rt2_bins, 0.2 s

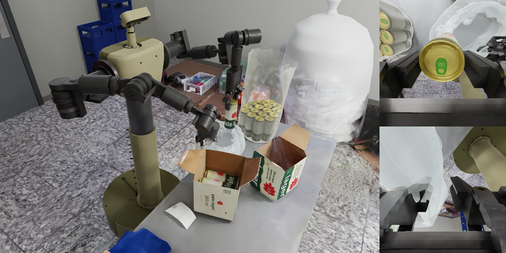R 406 38 154, -29 41 -87, -81 -58 -1, 28. L 461 181 327, -5 9 -99, -7 -99 -9, 56. Camera 935 -886 982, -46 68 -56, 83 56 0

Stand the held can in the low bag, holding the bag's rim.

0 128 128 128 128 128 127 255 128 128 128 128 128 128 121
